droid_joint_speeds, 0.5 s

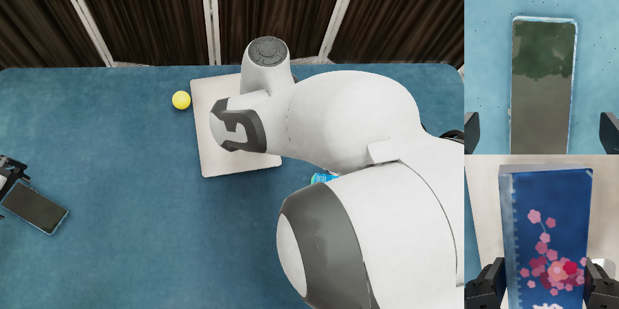R joints 18 33 0 -116 -3 156 144, 601 -50 49, 13 3 -99, -21 98 0, 49. L joints 27 -5 9 -158 1 153 100, 315 477 110, 0 -1 -100, -94 35 0, 85. Camera 160 -38 866, 37 4 -93, 9 -100 -1

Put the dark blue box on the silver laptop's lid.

[-0.01, 0.03, 0.00, 0.00, 0.00, 0.04, -0.01, 0.18, 0.00, 0.00, 0.00, 0.00, 0.00, 0.00, 0.00, 0.00]
